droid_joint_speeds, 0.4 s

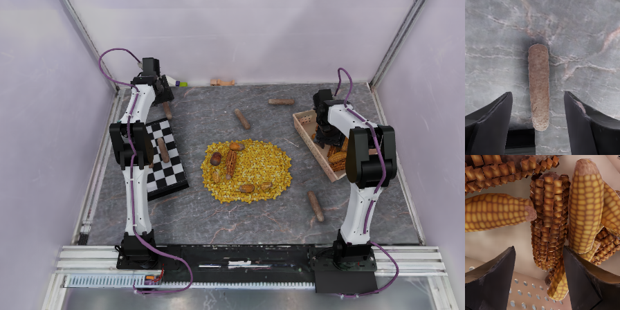R joints 5 119 86 -48 26 28, 397 -328 42, 19 -42 -89, -46 -84 30, 51. L joints 1 149 137 -42 -7 -17, 615 331 61, 58 14 -80, 34 -94 8, 51. Camera -153 0 959, 49 4 -87, 1 -100 -4

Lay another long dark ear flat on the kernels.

[0.00, -0.04, 0.07, -0.12, 0.02, 0.00, 0.78, 0.00, 0.00, 0.00, 0.00, 0.00, 0.00, 0.39]
